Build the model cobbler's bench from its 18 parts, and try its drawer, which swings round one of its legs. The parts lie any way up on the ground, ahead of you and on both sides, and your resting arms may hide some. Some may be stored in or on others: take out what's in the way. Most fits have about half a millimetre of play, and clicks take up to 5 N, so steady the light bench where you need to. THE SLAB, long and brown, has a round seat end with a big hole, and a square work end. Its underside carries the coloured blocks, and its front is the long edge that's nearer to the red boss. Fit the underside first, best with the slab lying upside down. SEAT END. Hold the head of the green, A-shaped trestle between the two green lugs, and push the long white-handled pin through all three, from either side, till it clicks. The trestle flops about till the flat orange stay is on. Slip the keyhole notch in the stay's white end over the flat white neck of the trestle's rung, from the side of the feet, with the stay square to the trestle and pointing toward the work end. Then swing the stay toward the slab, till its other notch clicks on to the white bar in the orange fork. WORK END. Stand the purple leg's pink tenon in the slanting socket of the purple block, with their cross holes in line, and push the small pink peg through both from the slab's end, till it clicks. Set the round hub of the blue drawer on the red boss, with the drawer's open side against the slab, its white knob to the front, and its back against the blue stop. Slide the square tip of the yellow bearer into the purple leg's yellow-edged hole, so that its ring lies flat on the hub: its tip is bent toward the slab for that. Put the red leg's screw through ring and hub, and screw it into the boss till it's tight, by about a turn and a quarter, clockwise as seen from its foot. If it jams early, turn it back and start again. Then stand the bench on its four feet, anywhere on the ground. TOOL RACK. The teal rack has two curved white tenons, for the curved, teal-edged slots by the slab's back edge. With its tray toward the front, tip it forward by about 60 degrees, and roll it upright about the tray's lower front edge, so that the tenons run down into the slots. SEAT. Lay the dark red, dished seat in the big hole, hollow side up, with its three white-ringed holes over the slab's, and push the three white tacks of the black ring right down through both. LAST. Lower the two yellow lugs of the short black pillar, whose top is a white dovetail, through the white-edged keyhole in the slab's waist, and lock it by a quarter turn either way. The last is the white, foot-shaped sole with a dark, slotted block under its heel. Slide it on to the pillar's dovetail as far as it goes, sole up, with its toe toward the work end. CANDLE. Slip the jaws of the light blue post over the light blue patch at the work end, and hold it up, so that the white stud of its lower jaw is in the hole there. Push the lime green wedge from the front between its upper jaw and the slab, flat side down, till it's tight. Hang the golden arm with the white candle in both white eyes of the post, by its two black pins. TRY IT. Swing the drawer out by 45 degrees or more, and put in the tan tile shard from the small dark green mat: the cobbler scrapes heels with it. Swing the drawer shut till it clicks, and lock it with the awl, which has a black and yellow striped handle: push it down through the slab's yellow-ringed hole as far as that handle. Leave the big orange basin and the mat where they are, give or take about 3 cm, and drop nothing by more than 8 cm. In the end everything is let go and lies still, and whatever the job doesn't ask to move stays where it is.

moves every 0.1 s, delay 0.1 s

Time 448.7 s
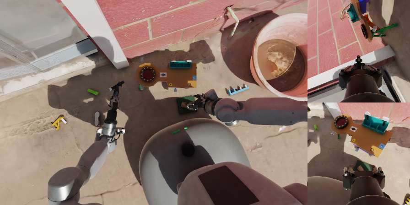C587 R550756267468592522583516554066e657649248 L456734285520493598466593514016e429654184

L509498503502505506490
L518497506505510512490
L519497507506512514490
L518498507505513514490
L517499506505513514490e503501507
